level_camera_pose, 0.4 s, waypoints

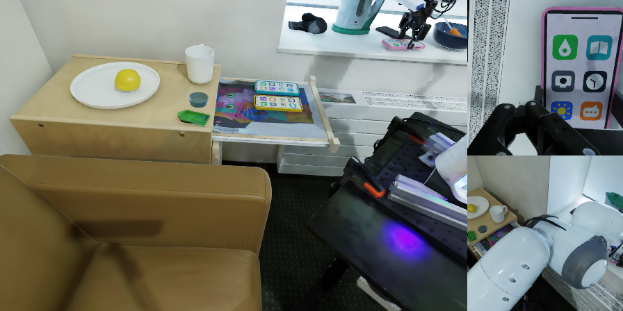R 722 434 1085, -1 100 -1, -11 1 99, 73. Camera 490, 4 72 69, 100 -6 0
R681608521499600499489501599073

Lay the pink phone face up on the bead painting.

R680597519499600497489503599033
